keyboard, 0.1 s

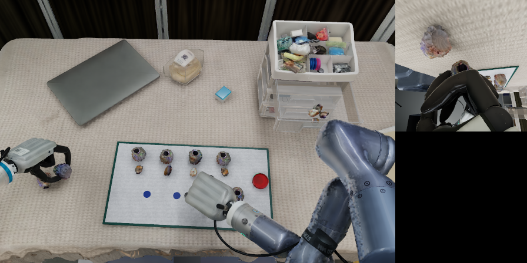R 37 801 246, 0 100 0, -88 0 47, 32, tips -16 95 115, -31 126 135, -30 80 81, -46 82 72, -61 84 62. L -343 827 339, 65 71 -27, 38 0 92, 34, tips 22 97 113, 42 129 131, 35 83 75, 52 79 71, 66 78 58. Camera 871, 1 87 49, 100 -1 0

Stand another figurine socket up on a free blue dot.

R> w1 z6 L> a1 r3 w2 x34
